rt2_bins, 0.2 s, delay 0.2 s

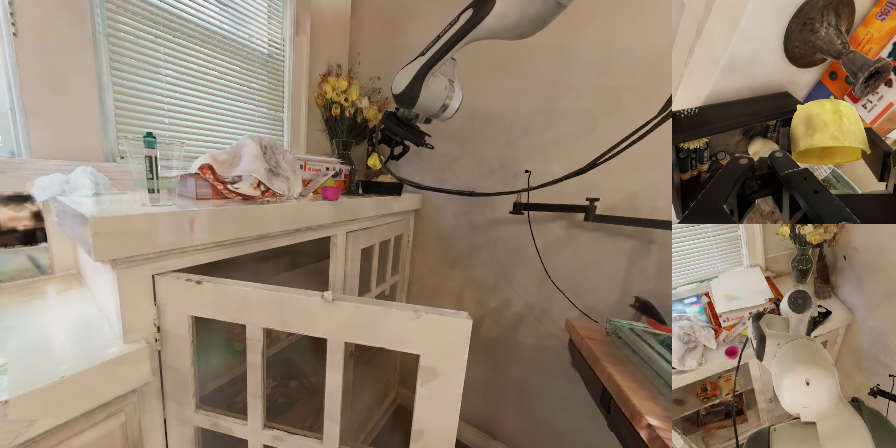R 670 -431 126, 57 -35 -75, 82 33 47, 56. Camera 394 490 73, 41 -90 -18, -91 -42 5

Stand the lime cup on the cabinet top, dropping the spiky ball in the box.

0 142 156 109 98 143 169 210
